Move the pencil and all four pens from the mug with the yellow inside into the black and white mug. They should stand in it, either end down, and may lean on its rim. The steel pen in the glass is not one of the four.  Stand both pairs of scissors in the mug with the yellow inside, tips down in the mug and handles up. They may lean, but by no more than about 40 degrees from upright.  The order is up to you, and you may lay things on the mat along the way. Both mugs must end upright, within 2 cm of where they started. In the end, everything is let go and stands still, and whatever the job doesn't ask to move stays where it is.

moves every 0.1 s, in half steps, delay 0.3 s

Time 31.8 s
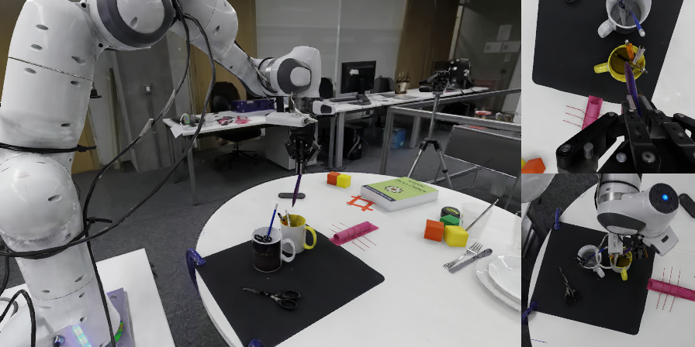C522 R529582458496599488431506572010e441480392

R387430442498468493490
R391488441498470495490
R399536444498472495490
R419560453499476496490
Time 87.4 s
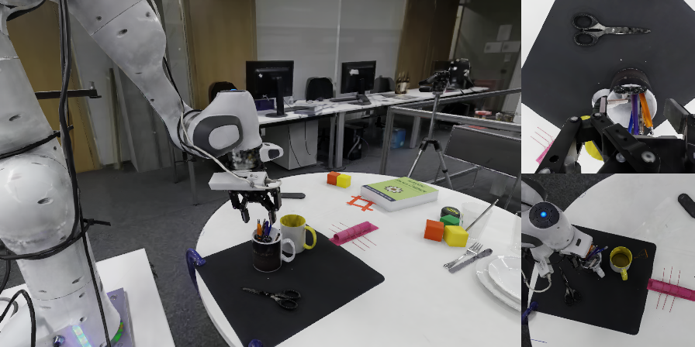C522 R498603421514599502407512536070e415466370

R514570503
R513558505
R513540505
R511524504
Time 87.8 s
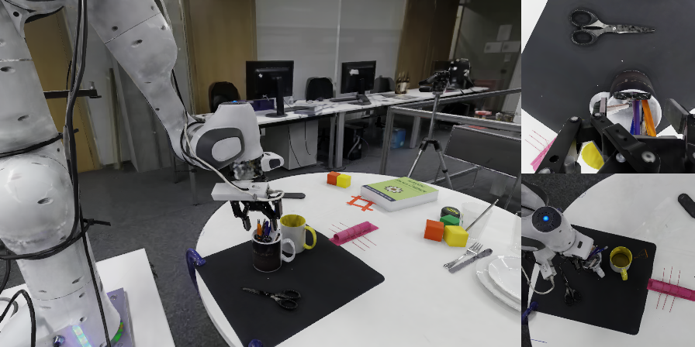C522 R499611421514599502407513533070e420467373

R511514504
R509506503
R509504503
R509504503
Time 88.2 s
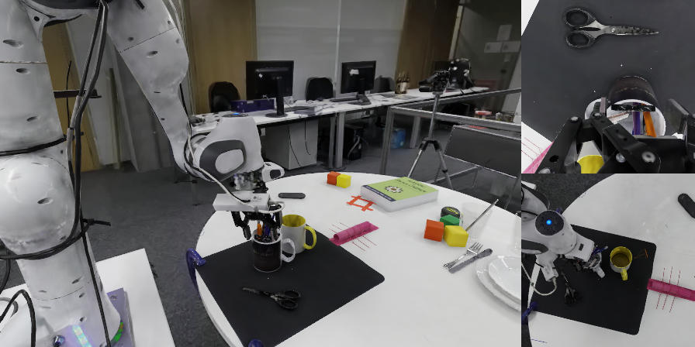C522 R499617421514599502406512533070e426469377

R509504503
R509504503
R509504503500504500460
R508504503500504500460
R504504501500502500460
